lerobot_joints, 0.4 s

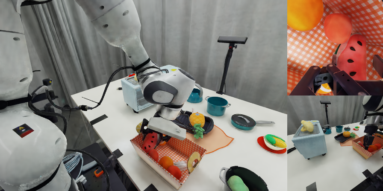R joints 25 11 -26 -144 29 133 -69, 371 37 73, -31 27 -91, -64 65 41, 65. Camera 100 -338 561, 50 73 -48, 80 -60 -8
{"j1.pos": 24.9, "j2.pos": 11.4, "j3.pos": -25.7, "j4.pos": -144.1, "j5.pos": 28.9, "j6.pos": 132.8, "j7.pos": -69.4, "grip.pos": 74}

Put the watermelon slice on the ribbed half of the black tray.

{"j1.pos": 24.8, "j2.pos": 13.6, "j3.pos": -25.1, "j4.pos": -143.4, "j5.pos": 29.9, "j6.pos": 133.8, "j7.pos": -70.8, "grip.pos": 74}
